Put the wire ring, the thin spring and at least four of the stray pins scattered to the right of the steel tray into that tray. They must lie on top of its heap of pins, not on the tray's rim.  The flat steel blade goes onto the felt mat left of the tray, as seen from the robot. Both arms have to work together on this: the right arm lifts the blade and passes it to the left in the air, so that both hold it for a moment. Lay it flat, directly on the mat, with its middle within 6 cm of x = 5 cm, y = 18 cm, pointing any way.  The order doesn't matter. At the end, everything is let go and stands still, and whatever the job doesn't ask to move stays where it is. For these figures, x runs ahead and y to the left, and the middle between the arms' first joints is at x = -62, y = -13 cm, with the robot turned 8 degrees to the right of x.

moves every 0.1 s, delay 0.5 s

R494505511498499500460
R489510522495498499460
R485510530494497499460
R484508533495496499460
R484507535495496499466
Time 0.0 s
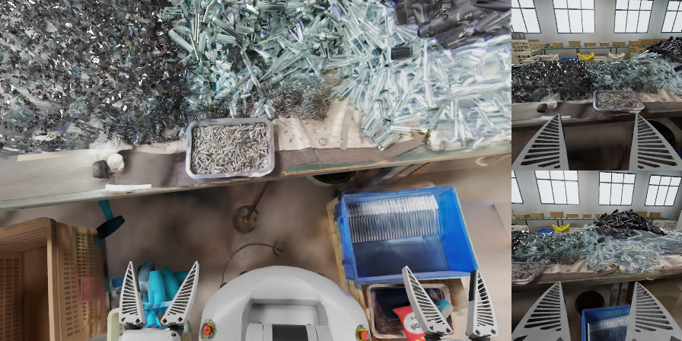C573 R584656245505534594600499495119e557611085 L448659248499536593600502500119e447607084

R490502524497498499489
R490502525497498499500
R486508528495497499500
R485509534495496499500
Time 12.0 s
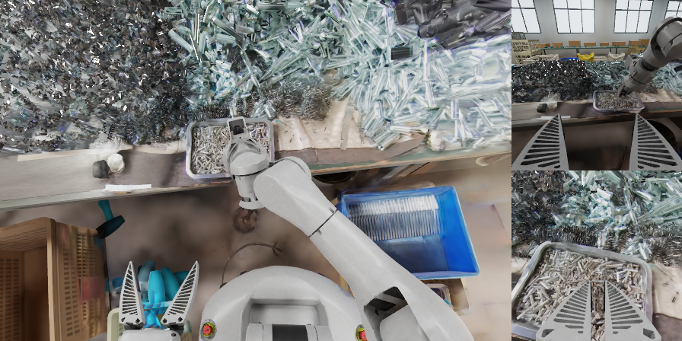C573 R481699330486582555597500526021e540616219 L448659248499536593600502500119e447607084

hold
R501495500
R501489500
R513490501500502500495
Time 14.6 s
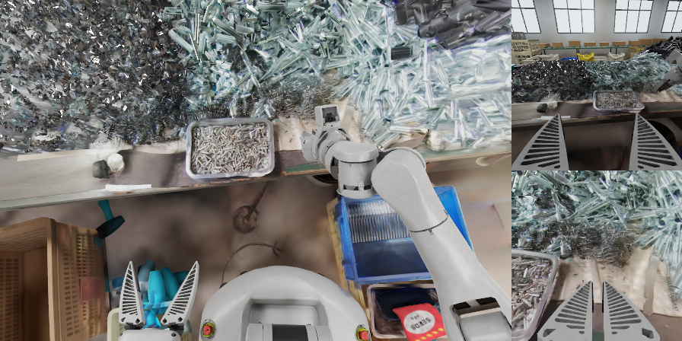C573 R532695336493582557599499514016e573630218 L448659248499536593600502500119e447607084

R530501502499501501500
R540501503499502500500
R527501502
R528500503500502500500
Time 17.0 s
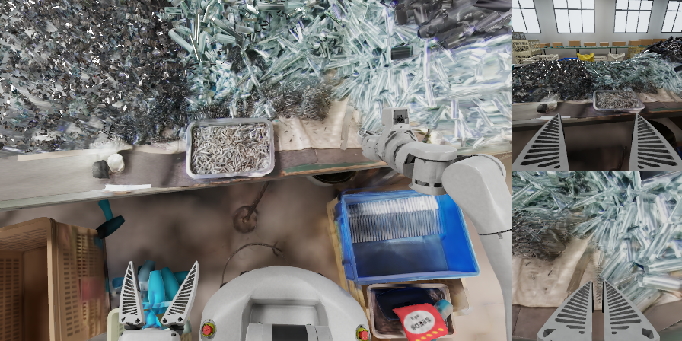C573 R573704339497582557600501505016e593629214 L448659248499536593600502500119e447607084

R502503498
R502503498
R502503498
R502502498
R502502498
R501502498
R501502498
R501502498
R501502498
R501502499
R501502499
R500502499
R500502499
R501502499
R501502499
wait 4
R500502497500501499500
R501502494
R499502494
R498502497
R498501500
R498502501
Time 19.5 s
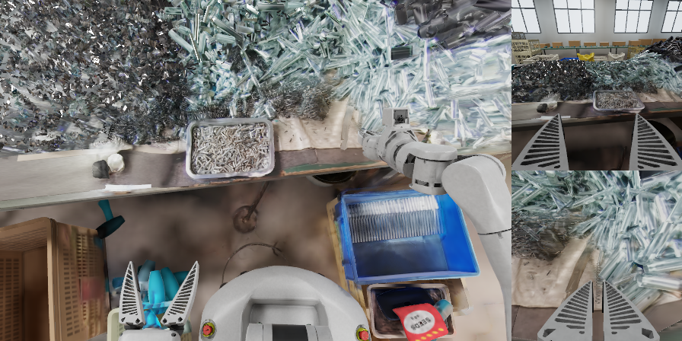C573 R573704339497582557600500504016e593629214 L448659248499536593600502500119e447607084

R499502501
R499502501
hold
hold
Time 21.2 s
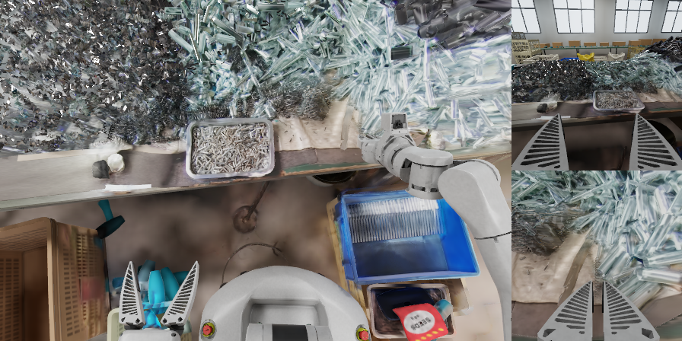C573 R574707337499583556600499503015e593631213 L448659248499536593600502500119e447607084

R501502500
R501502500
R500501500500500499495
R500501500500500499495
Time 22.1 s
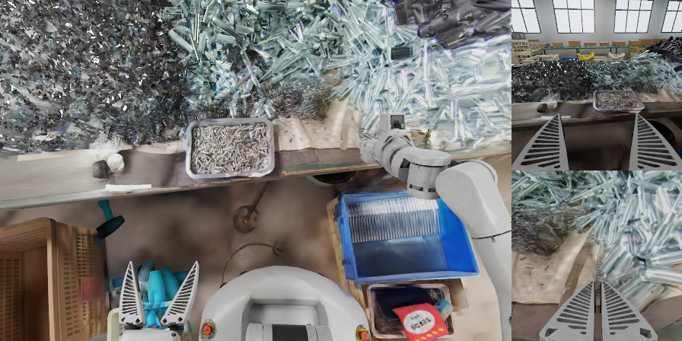C573 R573708338498582557600500503008e593631213 L448659248499536593600502500119e447607084

R496494499
R496493499
R495487499
R495481499
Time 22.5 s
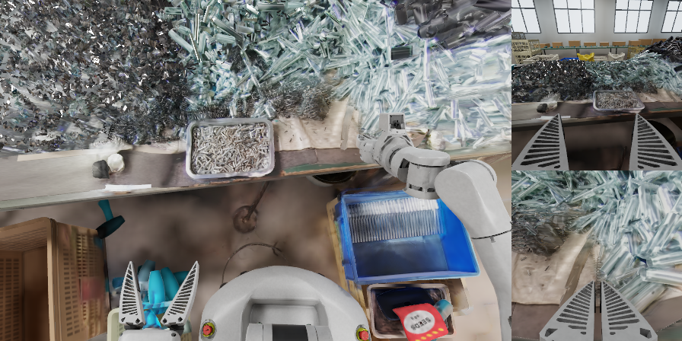C573 R573708338498582557600500503008e593631213 L448659248499536593600502500119e447607084

R494473498
R493469497
R495480498
R497492500
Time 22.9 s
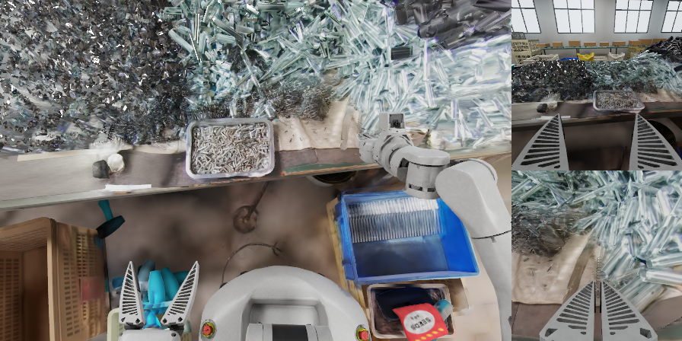C573 R572706338499582557600499503008e593631213 L448659248499536593600502500119e447607084

R498498500
R499498500
R499498500
R499498500
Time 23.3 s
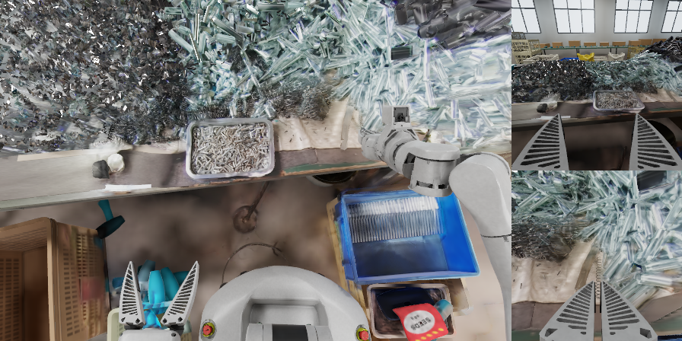C573 R570697337499582557600500503008e593629214 L448659248499536593600502500119e447607084

hold
hold
hold
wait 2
R487500498
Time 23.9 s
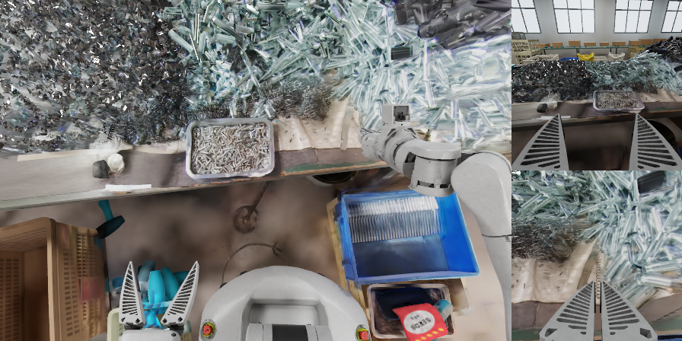C573 R570696337498582557600500503008e592629214 L448659248499536593600502500119e447607084

R474500496500499500500
R463501493
R462503492499498500500
R461503492499497500500
R461502492
R462501493500498500500
R460502493500497501500
R461502493
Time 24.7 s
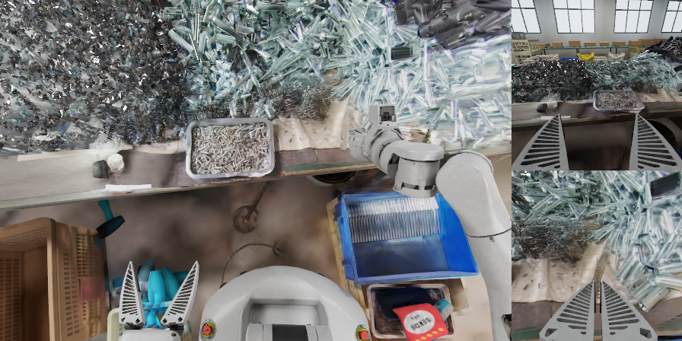C573 R560694336498582557600499504008e588631215 L448659248499536593600502500119e447607084

R462502493500498500500
R460503492
R476501496
R477500497500498500500
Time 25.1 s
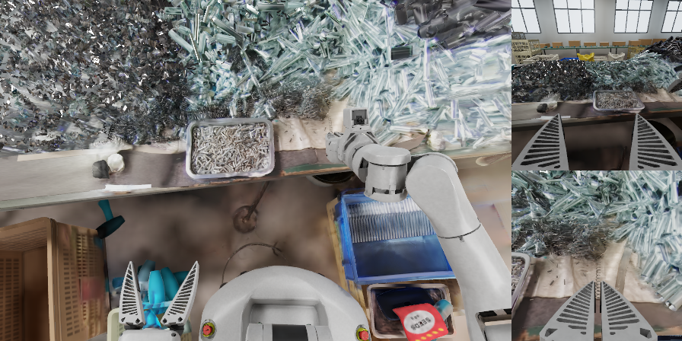C573 R545695333496583556600499507008e580632215 L448659248499536593600502500119e447607084

R472501496
R464501494501498500500
R463501494
R463501494500498500500e471498497
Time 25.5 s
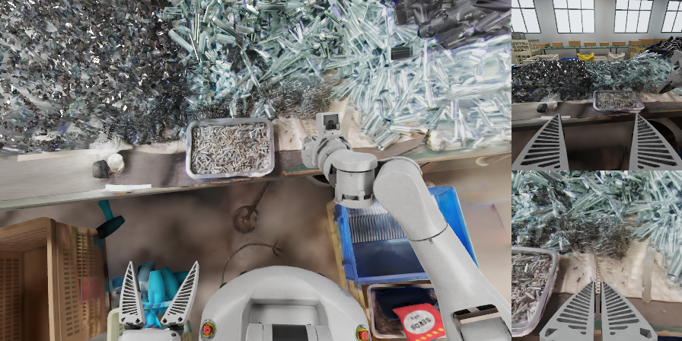C573 R530695331494583556599500510008e573633215 L448659248499536593600502500119e447607084

R464501495e469496497
R460502491499498500500
R460503491499497500500
R462500494
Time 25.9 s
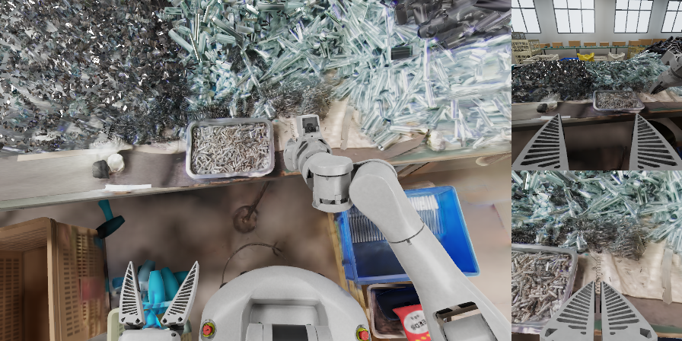C573 R519695329493582556599500513008e566632215 L448659248499536593600502500119e447607084

R477500497e481496496
R476500497501499500500e479496494
R468503493500498500500
R461504490
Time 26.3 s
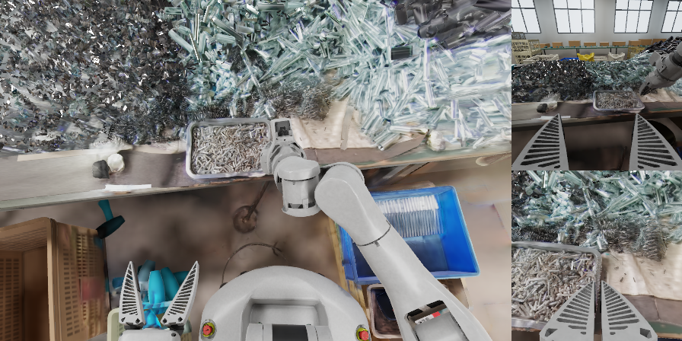C573 R506695327492583556599500515008e557631215 L448659248499536593600502500119e447607084

R477500496
R481502498500498500500
R481506498
R480505497
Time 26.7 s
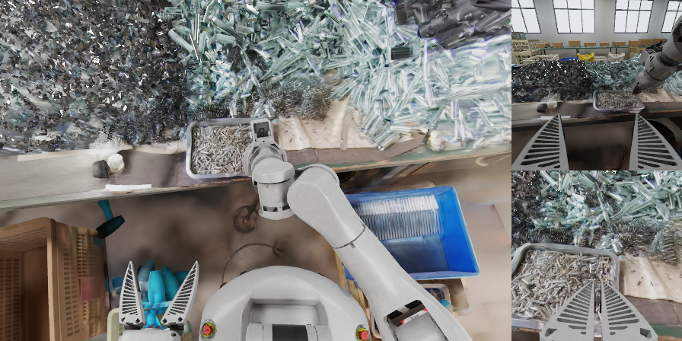C573 R495694327491582557599499516008e548628214 L448659248499536593600502500119e447607084

R484504498
R487503499501499500500
R490503499
R492503500
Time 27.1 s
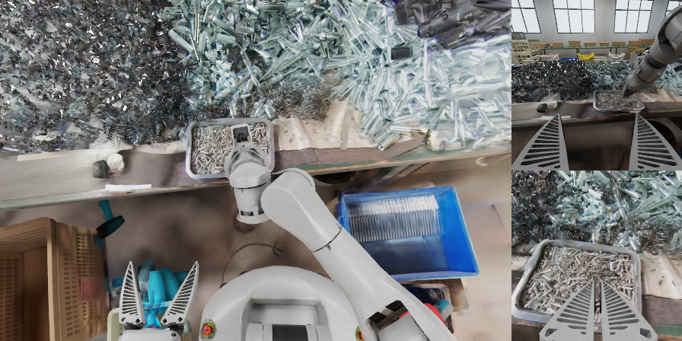C573 R483696324489583555598500519008e541624214 L448659248499536593600502500119e447607084

R494503500
R495503500
R495503500
R495503500
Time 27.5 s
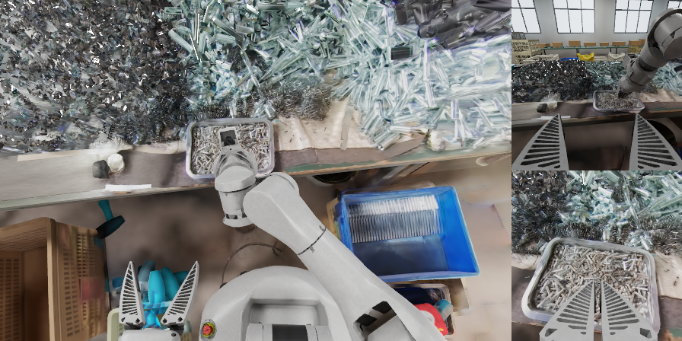C573 R477697323488582555598500520008e537621213 L448659248499536593600502500119e447607084

R496503501
R498503501
hold
hold
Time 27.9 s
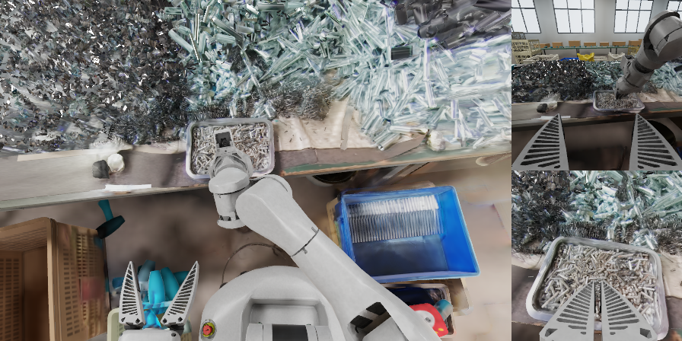C573 R474698323488582555598500520008e535620213 L448659248499536593600502500119e447607084

hold
hold
R500500501500499500514
R500500500500499500508
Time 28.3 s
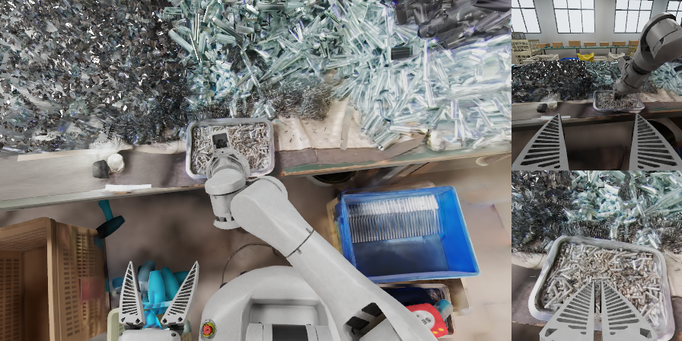C573 R472699322488582555598500520008e533619213 L448659248499536593600502500119e447607084

hold
hold
hold
hold
R501495500
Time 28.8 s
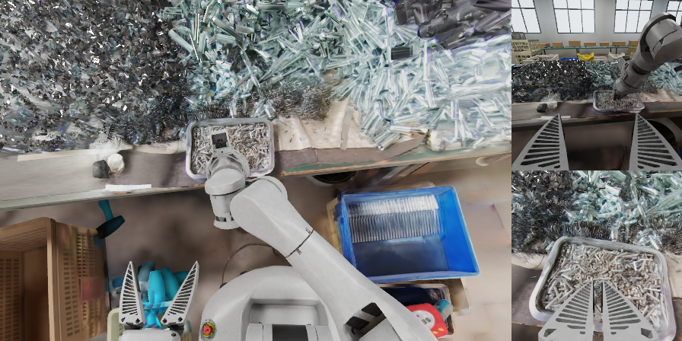C573 R472699323488582556598500521015e533619213 L448659248499536593600502500119e447607084

R501490500
R511490504503497502495
R522493507505495503495
R535502508505495502500
R537504508504495502500
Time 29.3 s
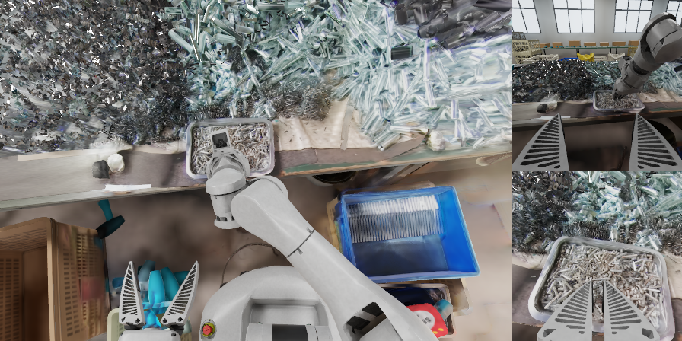C573 R472699323488582556598500521017e535620213 L448659248499536593600502500119e447607084

R539504509504495502500
R526503506503497501500
R527503507503498501500
R529501508504496502500
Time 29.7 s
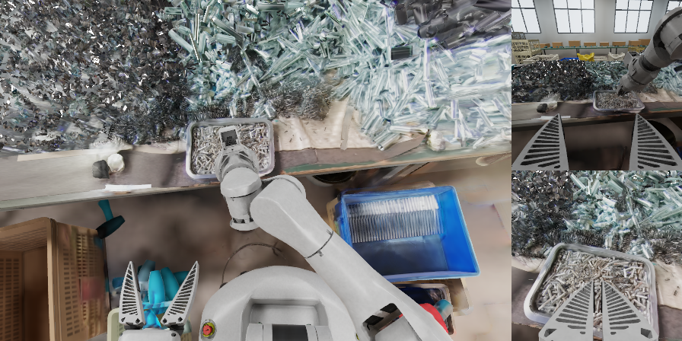C573 R478694325484579560597500526011e543626213 L448659248499536593600502500119e447607084

R539501512505496502500
R526501508503498501500e521507495
R526501508503498501500e520506494
R527500507503496502500
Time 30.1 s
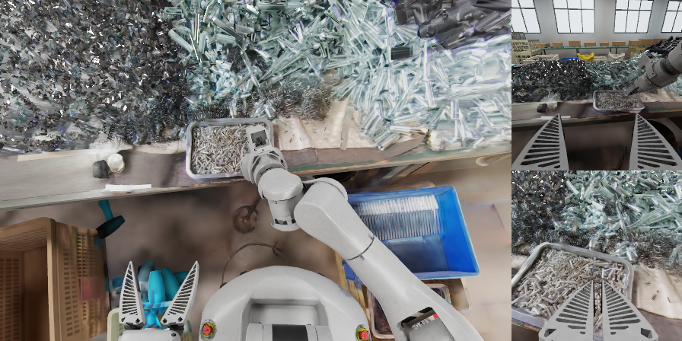C573 R490695328478575563595501532011e558634212 L448659248499536593600502500119e447607084

R539500512505497502500
R527499510504498501500
R526502508503498501500
R529501509504496502500
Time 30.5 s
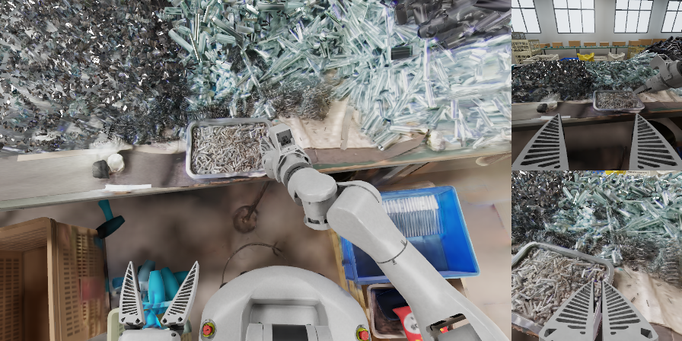C573 R501695331474571565593501536011e570637210 L448659248499536593600502500119e447607084

R536502511505496502500
R525502507503498501500
R515509505503498501500
R508514503503497501500
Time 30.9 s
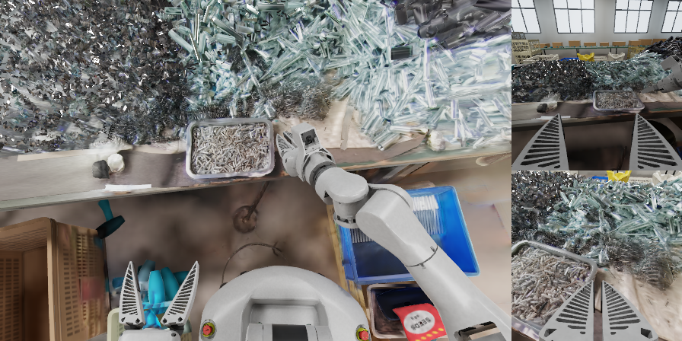C573 R512695334469567567591501541011e581639208 L448659248499536593600502500119e447607084

R510517502502498501500
R507512503
R506510502502499501500
R504507502
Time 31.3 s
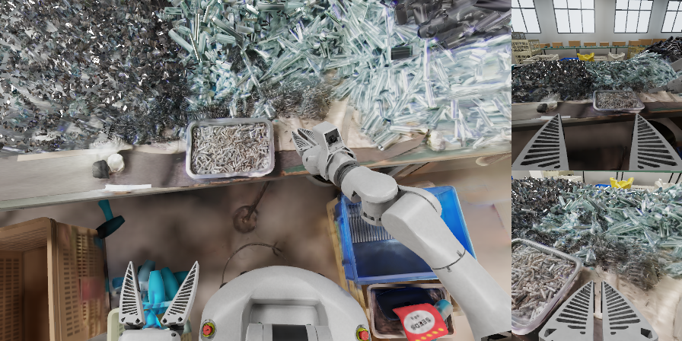C573 R522696337465564569590500545011e590638205 L448659248499536593600502500119e447607084

R504507501
R503505501501499501500
R502505501
R503506501
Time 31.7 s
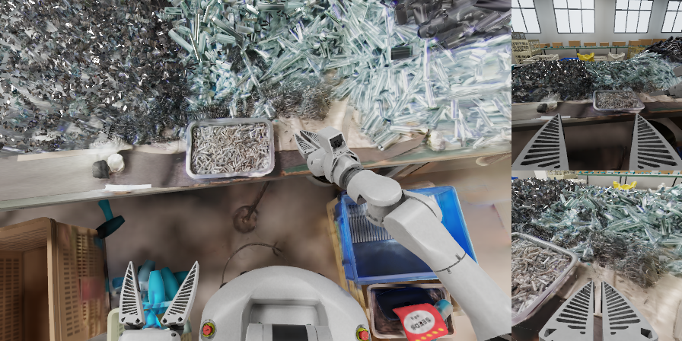C573 R525701338462561570588500548011e592639203 L448659248499536593600502500119e447607084

R503505501501499501500
R501503501
R501502500
R500500500
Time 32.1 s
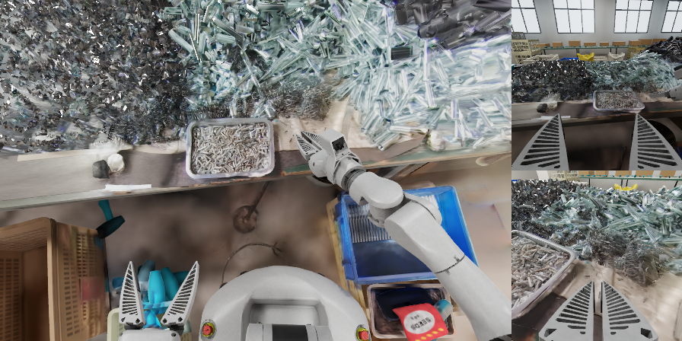C573 R526704338461559570587500549011e593640202 L448659248499536593600502500119e447607084

hold
hold
hold
hold
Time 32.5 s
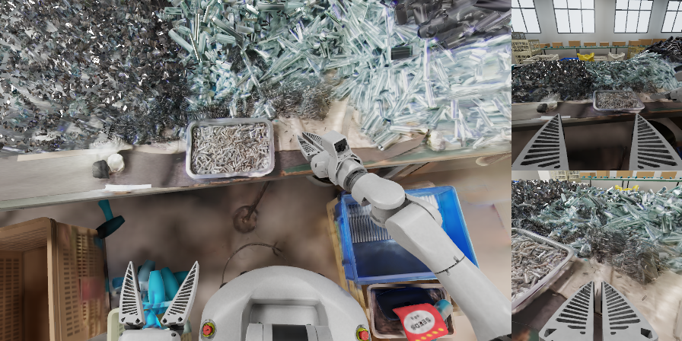C573 R527706338460558571587500550011e593640201 L448659248499536593600502500119e447607084

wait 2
R500501500
R499503500
R499505499
R499505499
R499503500
R499502500
R498501500
R499502500
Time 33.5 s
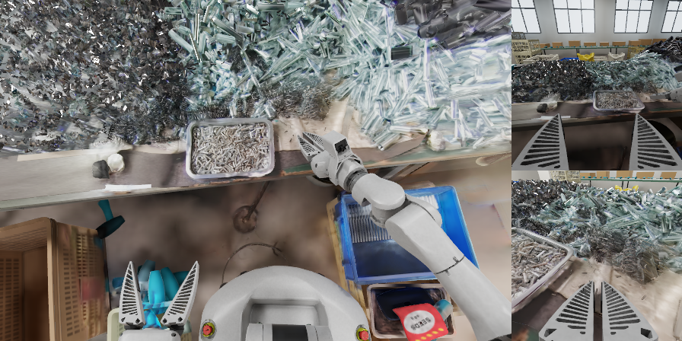C573 R527706339460558571587500550011e593640201 L448659248499536593600502500119e447607084

R499502500
R499503500
R499503499500500499495
R499503499500500499495
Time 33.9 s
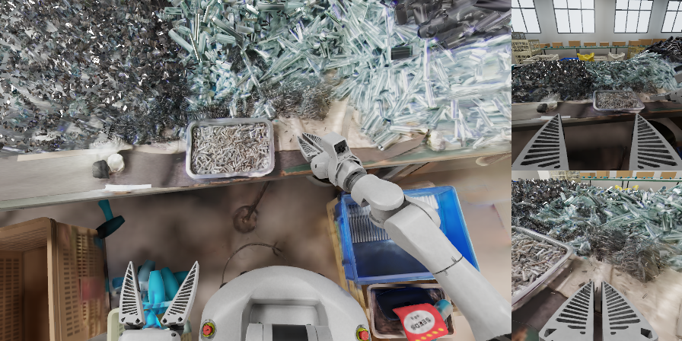C573 R527707338460558571587500550011e593640201 L448659248499536593600502500119e447607084

R498503498499500500495
R498503498
R499500498
R499498498
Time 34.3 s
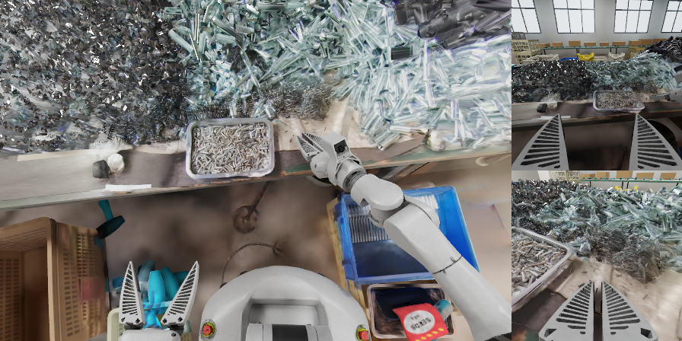C573 R527707339459558571587500550011e592640201 L448659248499536593600502500119e447607084

R500492499
R501486500
R499475501
R496466501
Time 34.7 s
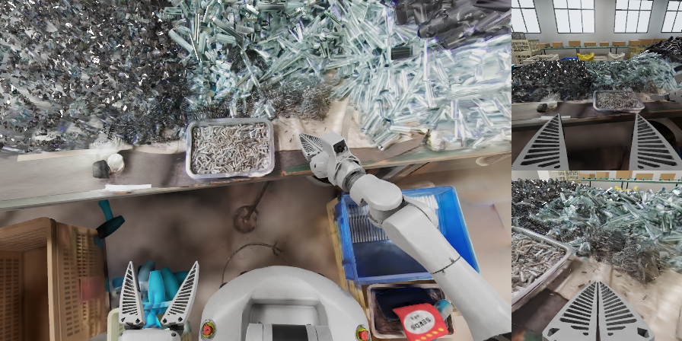C573 R527707339460558571587499550000e592640201 L448659248499536593600502500119e447607084

R484470500
R473477499
R466481498
R464487498
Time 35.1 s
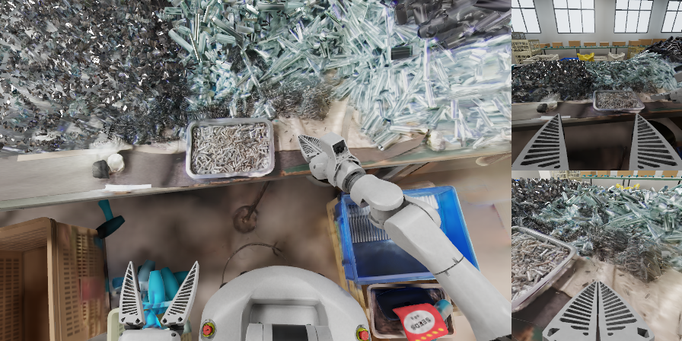C573 R526705337460559570587500550000e593640201 L448659248499536593600502500119e447607084

R462493498
R460497497e470506502
R474496500e477504501
R477501498
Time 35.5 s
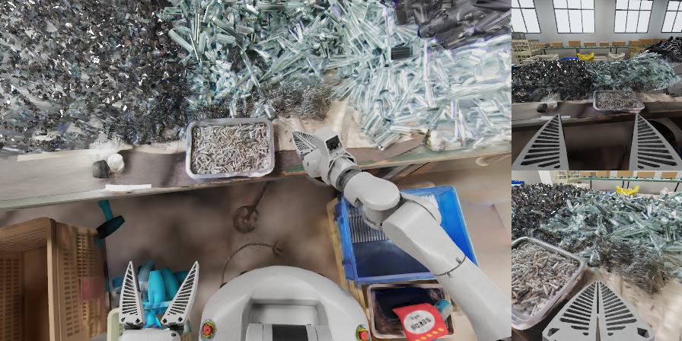C573 R519697336460559570587500550000e592640203 L448659248499536593600502500119e447607084

R480505499
R478504498
R482501500
R486500502
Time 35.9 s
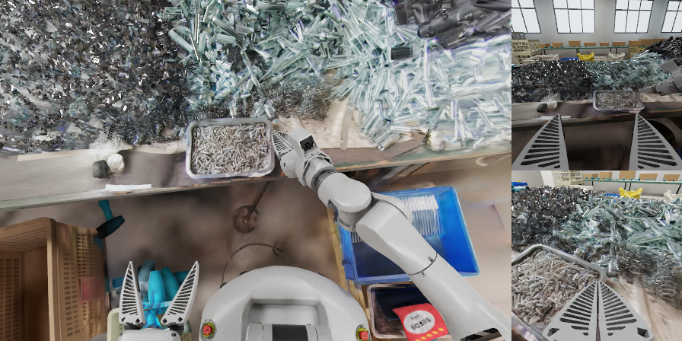C573 R505695335459558570587500550000e583641204 L448659248499536593600502500119e447607084

R489499503
R492497503
R495496503
R496497503
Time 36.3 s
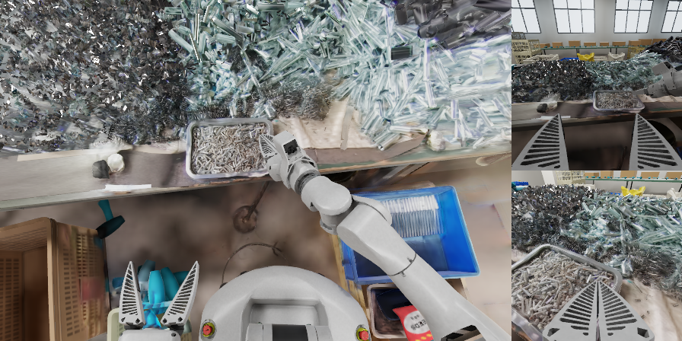C573 R497697334460559570587500550000e577642204 L448659248499536593600502500119e447607084

R496498503
R496499503
R496499503
R496499503
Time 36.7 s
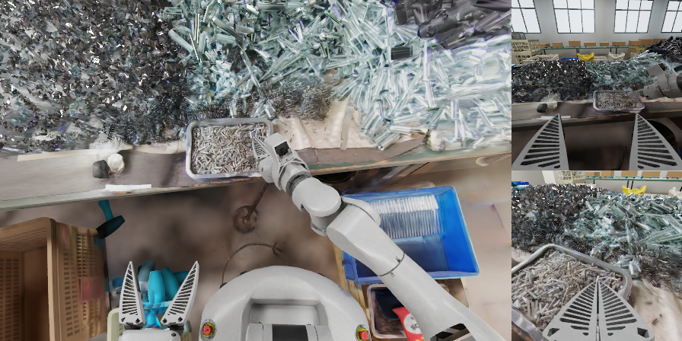C573 R492699333459559570587500550000e574642205 L448659248499536593600502500119e447607084

R497497504
R499496504
R500495504
R501496504
